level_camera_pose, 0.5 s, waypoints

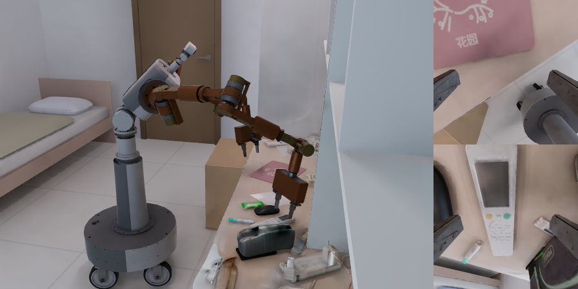R 269 797 1407, -19 98 -10, 45 -1 -89, 84. L 182 756 1950, 14 98 -16, -75 -1 -67, 84. Base. Camera 861, 0 34 94, 100 0 0
R567699602481598490545499411084 L546689737514598484425499433084 B500500500

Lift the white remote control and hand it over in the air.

L546689738514598483425499433084 B518503515
